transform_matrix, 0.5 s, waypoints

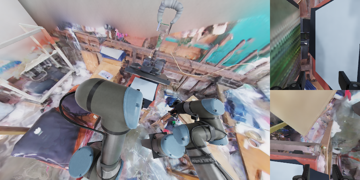R 228 -349 160, 29 10 -95, -85 49 -20, 40. L 440 -116 112, 81 -43 -40, -35 19 -92, 58. Camera 53 5 747, 55 -12 -83, -12 -99 7
right matrix: -0.442 -0.850 0.286 0.228 -0.868 0.485 0.102 -0.349 -0.225 -0.203 -0.953 0.160; gripper: 0.040
left matrix: -0.475 -0.352 0.807 0.440 -0.880 0.191 -0.435 -0.116 -0.001 -0.916 -0.400 0.112; gripper: 0.058

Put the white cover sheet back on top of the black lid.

right matrix: -0.441 -0.851 0.285 0.228 -0.869 0.484 0.101 -0.349 -0.224 -0.203 -0.953 0.160
left matrix: -0.473 -0.296 0.830 0.418 -0.881 0.160 -0.445 -0.104 -0.001 -0.942 -0.337 0.076
